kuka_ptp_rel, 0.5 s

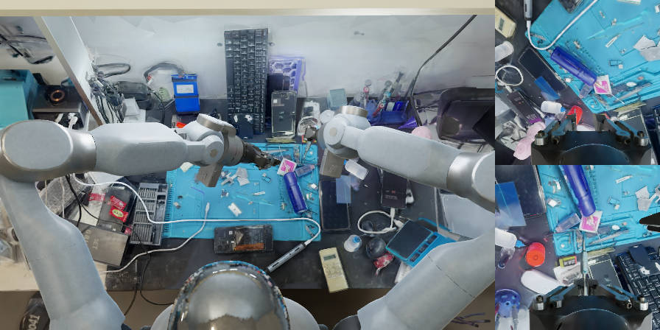R joints 70 51 -121 107 -16 9 -30, 543 -204 176, 44 10 -89, 15 97 18, 6. L joints -54 -68 104 -101 41 -15 5, 478 -101 169, 20 -59 -78, 64 68 -35, 25. Camera 14 -15 1269, 38 -1 -93, -1 -100 1

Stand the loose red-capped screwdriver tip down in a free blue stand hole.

R: PTP_REL {A1 -0.68, A2 -0.72, A3 -2.09, A4 1.13, A5 -3.87, A6 -12.26, A7 -5.07}
R: GRIP(0.0)
L: PTP_REL {A1 -0.80, A2 5.82, A3 0.93, A4 -3.24, A5 3.72, A6 -1.23, A7 -0.72}
L: GRIP(25.4)
